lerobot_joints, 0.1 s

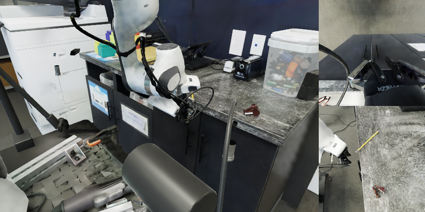R joints 11 49 -3 -113 -6 180 12, 645 101 -74, 30 2 -96, -6 100 0, 44. Camera 87 -401 401, 57 67 -48, 76 -65 0
{"j1.pos": 10.8, "j2.pos": 49.2, "j3.pos": -2.6, "j4.pos": -112.7, "j5.pos": -5.7, "j6.pos": 180.3, "j7.pos": 12.3, "grip.pos": 50}

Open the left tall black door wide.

{"j1.pos": 11.9, "j2.pos": 51.5, "j3.pos": -3.7, "j4.pos": -110.4, "j5.pos": -5.4, "j6.pos": 182.0, "j7.pos": 13.2, "grip.pos": 50}
